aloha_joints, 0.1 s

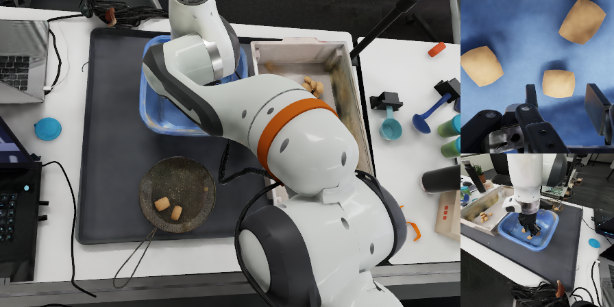R joints 0 45 18 -82 -19 127 40, 710 177 61, 1 -2 -100, 28 96 -1, 41. Camera 299 200 855, 23 -16 -96, -3 -99 16
[0.008, 0.783, 0.317, -1.433, -0.329, 2.211, 0.691, 0.47]

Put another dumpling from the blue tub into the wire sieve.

[0.003, 0.814, 0.328, -1.382, -0.320, 2.179, 0.643, 0.47]
